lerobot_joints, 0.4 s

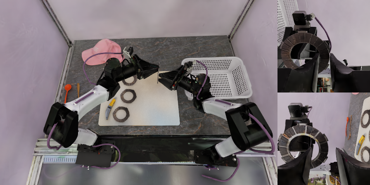R joints 25 92 38 55 -34 86, 316 -12 230, 50 87 3, 7 -1 -100, 47. L joints -25 80 48 33 36 -86, 315 19 307, 49 -87 2, -6 -2 100, 19. Camera -133 5 945, 44 10 -89, 11 -99 -6
{"right_j1.pos": 25.0, "right_j2.pos": 91.6, "right_j3.pos": 37.6, "right_j4.pos": 54.9, "right_j5.pos": -33.9, "right_j6.pos": 86.3, "right_grip.pos": 57, "left_j1.pos": -25.0, "left_j2.pos": 80.4, "left_j3.pos": 48.3, "left_j4.pos": 33.0, "left_j5.pos": 35.7, "left_j6.pos": -86.3, "left_grip.pos": 23}

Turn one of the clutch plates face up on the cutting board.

{"right_j1.pos": 25.4, "right_j2.pos": 92.9, "right_j3.pos": 38.3, "right_j4.pos": 56.2, "right_j5.pos": -33.3, "right_j6.pos": 87.4, "right_grip.pos": 58, "left_j1.pos": -25.0, "left_j2.pos": 80.4, "left_j3.pos": 48.3, "left_j4.pos": 33.0, "left_j5.pos": 35.7, "left_j6.pos": -86.3, "left_grip.pos": 0}
